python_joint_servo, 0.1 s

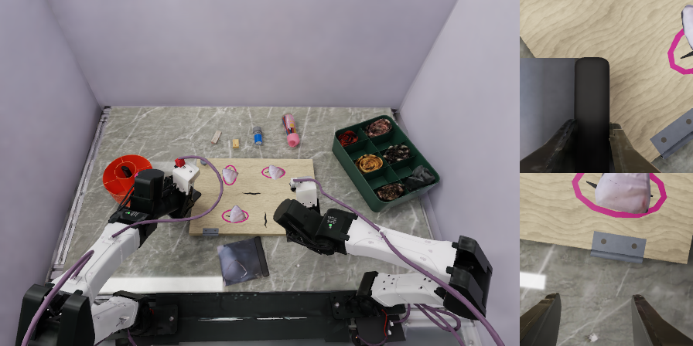R joints 56 68 48 -42 34 42, 198 -132 131, 68 2 -74, 9 -99 6, 43. L joints -18 67 38 -9 18 14, 295 168 128, 61 -52 -60, -64 -77 0, 20. Camera -152 30 972, 53 -7 -85, -8 -100 3
right.servo_j([0.983, 1.194, 0.838, -0.741, 0.599, 0.732])
right.gripper.move(0.043)
left.servo_j([-0.311, 1.178, 0.656, -0.163, 0.317, 0.243])
left.gripper.move(0.020)

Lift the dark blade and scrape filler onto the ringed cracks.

right.servo_j([0.686, 0.950, 0.816, -0.820, 0.359, 0.412])
left.servo_j([-0.447, 1.171, 0.614, -0.106, 0.317, 0.236])
left.gripper.move(0.000)
